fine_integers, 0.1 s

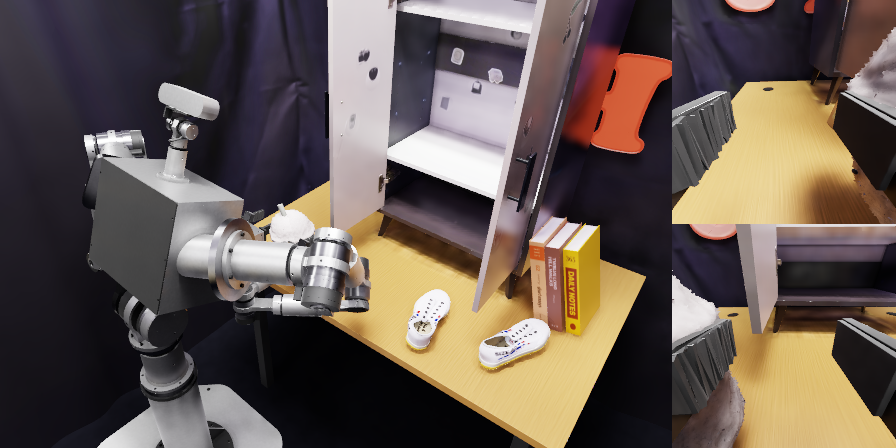R 502 -110 177, 99 4 -10, 4 -100 0, 70. L 498 110 171, 99 -2 -11, -2 -100 -1, 71. Base. Camera -325 -896 1033, 62 55 -56, 66 -75 0
50171,-10975,17698,-23107,-443,-20857,7011,49780,11032,17127,23335,-293,20962,7051,0,0,0

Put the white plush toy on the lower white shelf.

50157,-10986,17716,-23107,-454,-20863,7183,49783,11037,17118,23338,-293,20963,7198,-14,-1038,0
